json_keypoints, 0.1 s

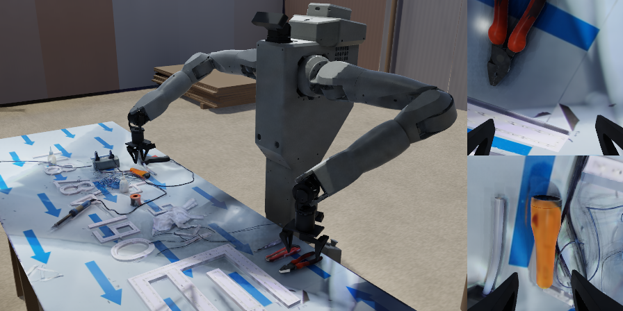R 461 -579 84, -1 -1 -100, 96 27 -1, 46. L 372 499 99, 0 0 -100, -42 91 0, 89. Base. Head 0 54. Camera 1240 1435 877, -51 -79 -34, -84 55 0
{"right": {"points": [462.0, -576.9, 203.7, 429.7, -587.3, 84.0, 493.1, -569.8, 83.4]}, "left": {"points": [372.9, 498.7, 219.0, 349.1, 548.4, 99.1, 395.5, 449.2, 98.8]}, "base": [0.0, 0.0, 0.000], "head": [0.000, 0.940]}

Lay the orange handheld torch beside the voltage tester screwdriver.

{"right": {"points": [463.1, -586.6, 203.5, 430.2, -596.2, 83.9, 494.3, -579.4, 83.2]}, "left": {"points": [372.9, 498.6, 218.7, 349.0, 548.5, 98.9, 395.5, 449.2, 98.5]}}
